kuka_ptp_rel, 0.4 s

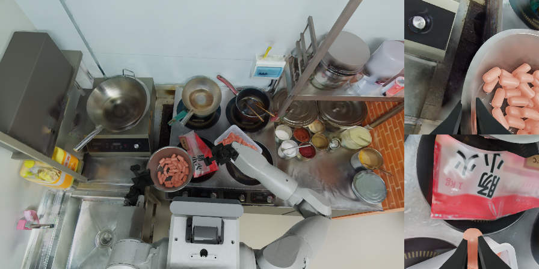R joints -38 -43 61 107 24 -19 70, 494 -47 146, 10 34 -93, 82 51 28, 9. L joints -34 16 8 -122 45 34 -13, 404 314 97, 80 -7 -60, 18 -92 34, 13. Camera 76 18 1408, 40 1 -92, 6 -100 2

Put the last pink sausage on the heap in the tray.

R: PTP_REL {A1 3.10, A2 -6.75, A3 -5.60, A4 -5.77, A5 -3.00, A6 10.93, A7 -3.05}
R: GRIP(6.4)
L: GRIP(8.2)
